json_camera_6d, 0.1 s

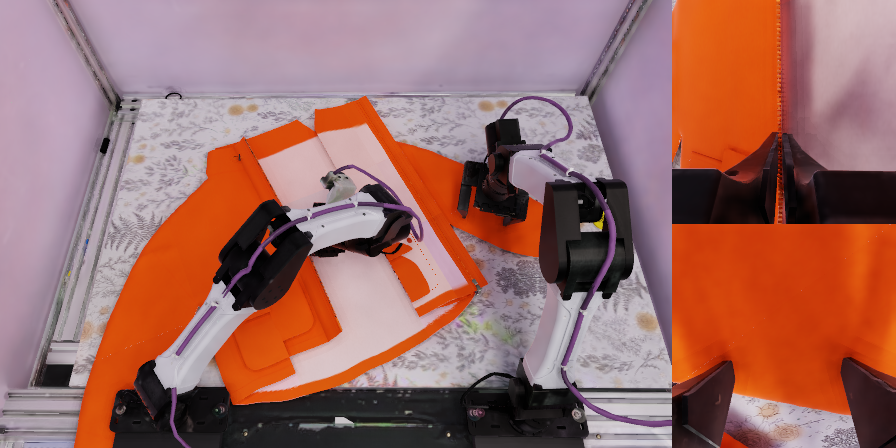R 312 -19 1099, 9 20 98, 98 18 -12, 80. L -71 35 1048, -70 -15 70, 71 0 71, 2. Camera 971, -2 -50 -86
{"right": {"position": [0.312, -0.019, 1.099], "rotation": [0.200, -0.963, 0.183, 0.976, 0.179, -0.124], "gripper": 0.080}, "left": {"position": [-0.071, 0.035, 1.048], "rotation": [0.109, -0.988, -0.106, 0.708, 0.002, 0.706], "gripper": 0.002}}

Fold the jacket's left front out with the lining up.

{"right": {"position": [0.312, -0.007, 1.111], "rotation": [0.203, -0.953, 0.226, 0.976, 0.178, -0.125], "gripper": 0.080}, "left": {"position": [-0.080, 0.029, 1.028], "rotation": [0.068, -0.989, -0.128, 0.748, -0.034, 0.663], "gripper": 0.000}}
